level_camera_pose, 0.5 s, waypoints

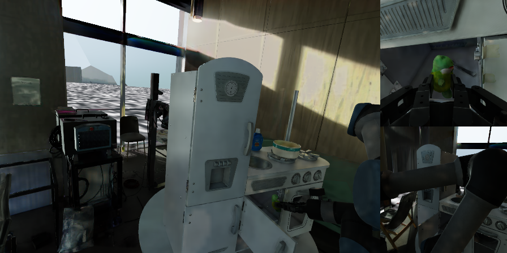R 435 471 711, -61 38 69, 79 24 57, 26. Camera 780, 2 21 98, 100 -8 0
R609618428439538569579524557026

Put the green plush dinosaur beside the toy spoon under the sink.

R593633438436528571574500567008
